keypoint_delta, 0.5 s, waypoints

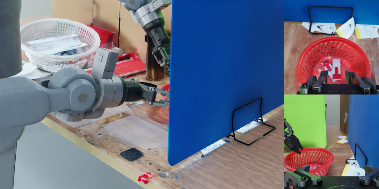R 71 346 869, 73 27 63, 65 1 -76, 103. L 112 378 1060, 41 81 -41, -71 1 -70, 34. Camera 483, 0 38 93, 100 1 0

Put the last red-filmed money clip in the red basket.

L494479506470500473527500529
